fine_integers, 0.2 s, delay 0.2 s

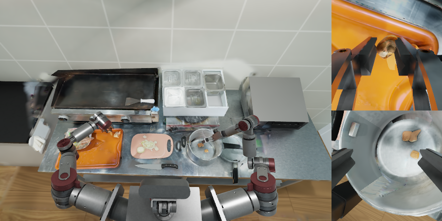R 415 -295 218, 12 38 -92, 33 -89 -32, 80. L 549 470 76, 19 8 -98, 38 -92 0, 23. Camera -109 -4 1399, 55 1 -83, 3 -100 1
41533,-29486,21810,-27320,-4393,-2609,8019,54925,47017,7591,-30231,-6006,-3101,2348

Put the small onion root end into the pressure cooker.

41520,-29471,21796,-27318,-4410,-2602,8130,53759,42135,8260,-31314,-7368,-1850,1278
